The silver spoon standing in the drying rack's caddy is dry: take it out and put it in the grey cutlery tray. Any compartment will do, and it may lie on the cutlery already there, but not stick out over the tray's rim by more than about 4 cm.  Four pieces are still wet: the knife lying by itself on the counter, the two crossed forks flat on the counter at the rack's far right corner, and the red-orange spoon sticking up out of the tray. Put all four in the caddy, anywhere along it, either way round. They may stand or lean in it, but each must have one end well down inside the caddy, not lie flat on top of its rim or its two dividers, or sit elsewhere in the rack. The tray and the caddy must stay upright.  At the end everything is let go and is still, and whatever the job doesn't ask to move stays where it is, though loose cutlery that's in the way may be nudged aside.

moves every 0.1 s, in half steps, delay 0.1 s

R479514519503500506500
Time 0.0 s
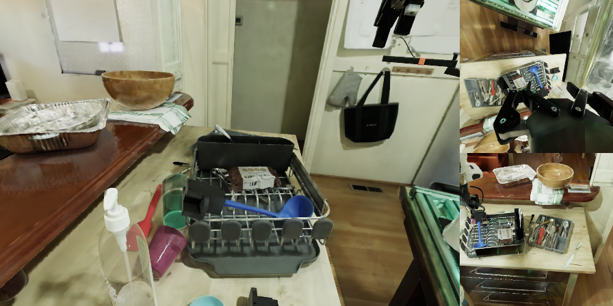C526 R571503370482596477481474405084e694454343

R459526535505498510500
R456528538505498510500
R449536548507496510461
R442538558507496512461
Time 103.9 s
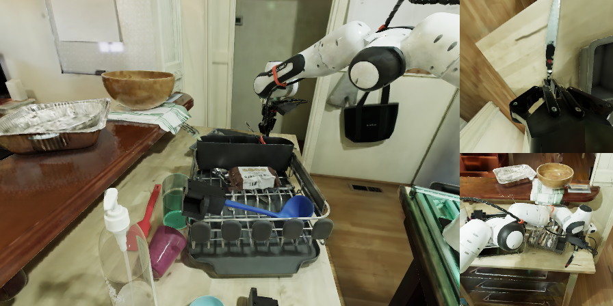C526 R546613517497600500442499419012e600509415

R501450501
R503426500
R504406498
R510414493
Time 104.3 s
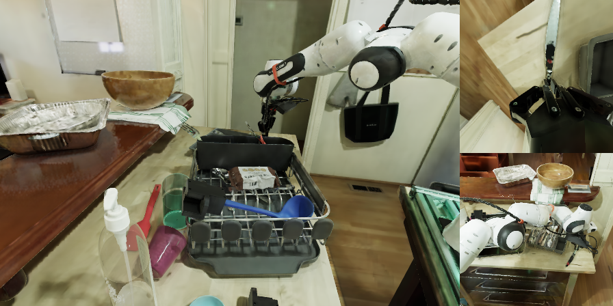C526 R545610519496600502442499419012e600509415

R515432487496502496490
R518454481494502495490
R519470480493502493490
R522476479493502493490
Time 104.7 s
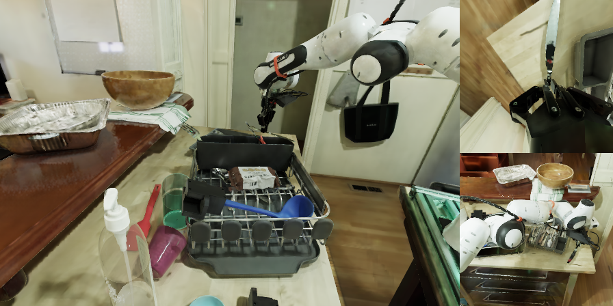C526 R544604520495600503442499419012e601506415

R521474481496502493490
R517474485497502494490
R511478486
R507486487
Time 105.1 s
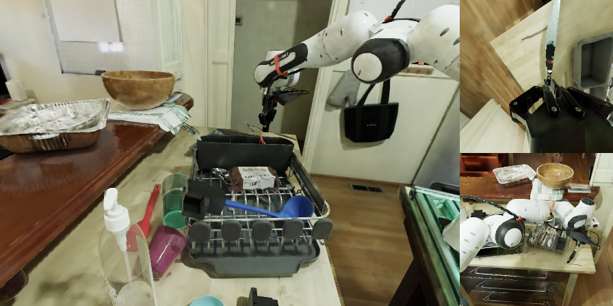C526 R546602519497600501441499419012e601505414

R504496490
R501502493
R500506497
R499506501
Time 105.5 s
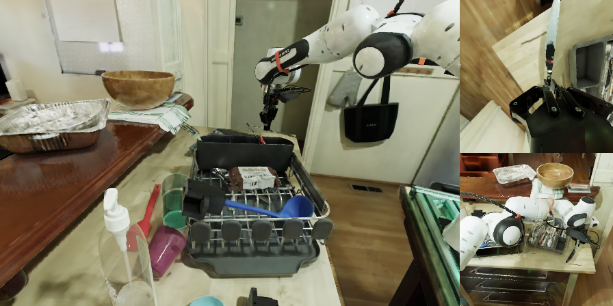C526 R547600517498600500441499419012e601502413

R499502504
R499500507
R497500509
R496500507
R495500506
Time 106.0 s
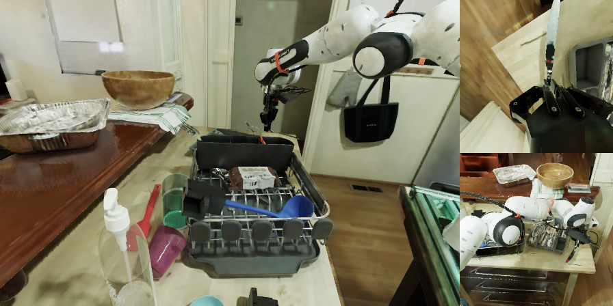C526 R547601517499600500441499419012e601502413

R496500504
R496502504
R497502503
hold
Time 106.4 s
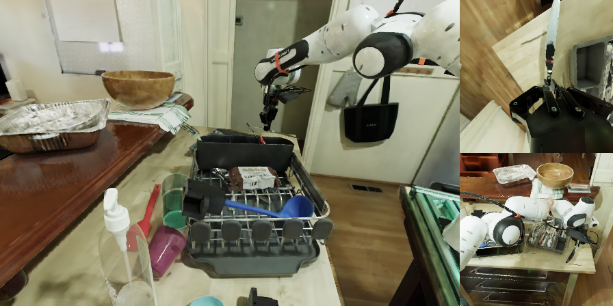C526 R547600517498600501441499419012e601501413

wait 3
R491468492500498503490
R487436482500496506490
R466408452503488514490
R448390421504480523490
R438388390505472530490
R433392366503468535490
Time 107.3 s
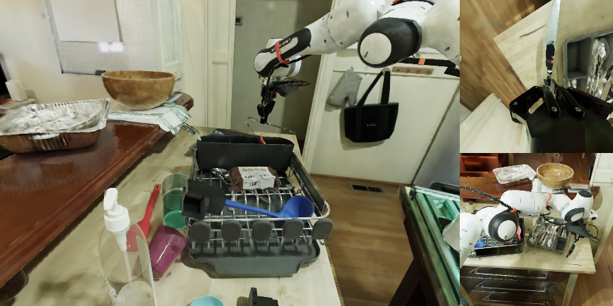C526 R540589515492600505445500416012e601493409

R437398356501466537490
R442402355501466537490
R446404359504466537490
R447404363504466537490
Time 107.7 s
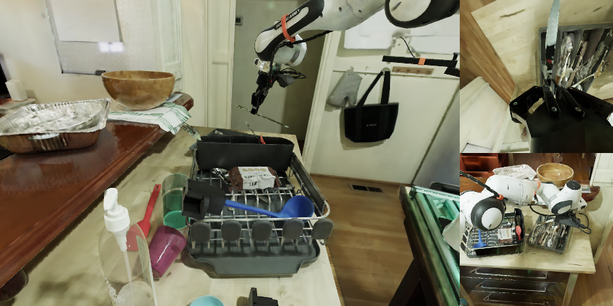C526 R527574500474596506459495409012e604475398

R446404364504468537490
R445404369504468537490
R439406372504468537490
R437410375505468538490
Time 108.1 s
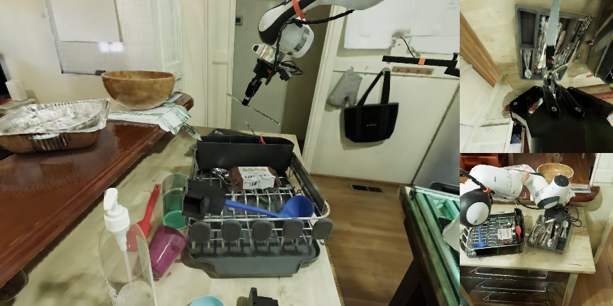C526 R515560482457590503475492404012e610463390

R444422390504472534490
R452434405502476530490
R459444421502478527490
R474460446502484521490
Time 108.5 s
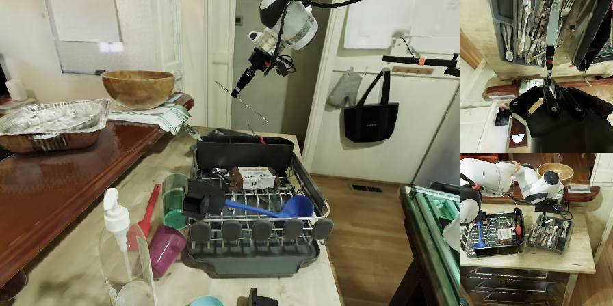C526 R504549466443582497490490401012e615457384

R473460447501484520490
R467458444499484521490
R456452436499482524490
R466458446499484521490
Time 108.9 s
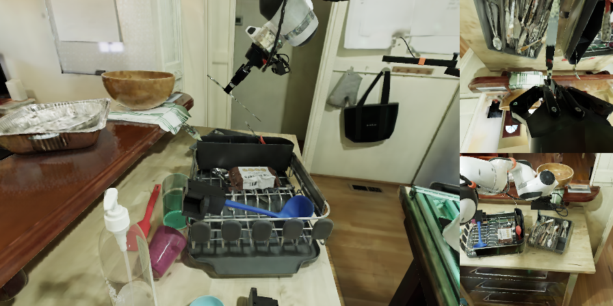C526 R497544458436577493498489401012e616456382

R466460443499484521490
R465458437498482523490
R461456428497480524490
R471462440498484520490
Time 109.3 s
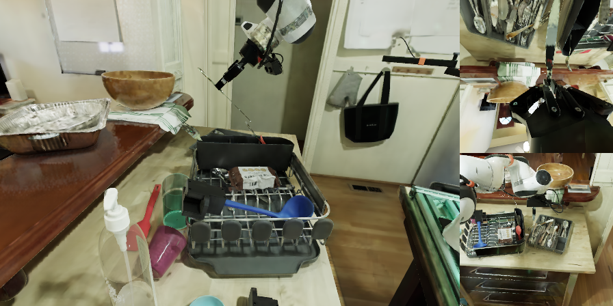C526 R490539449430570488506489401012e617455380

R477466431498484520490
R481470427496484521490
R483474424495482520490
R488476428496484519490
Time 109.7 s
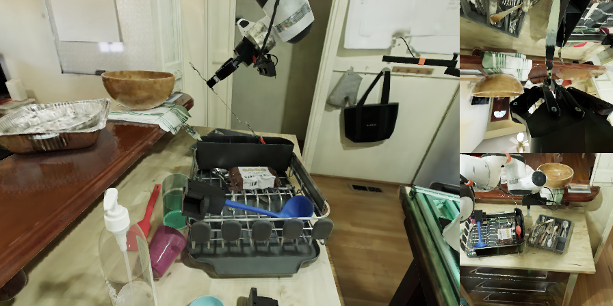C526 R484536440425564482513488402012e617454379

R496478449498488514490
R501480458498490511490
R504482460498490511490
R504482460498492511490
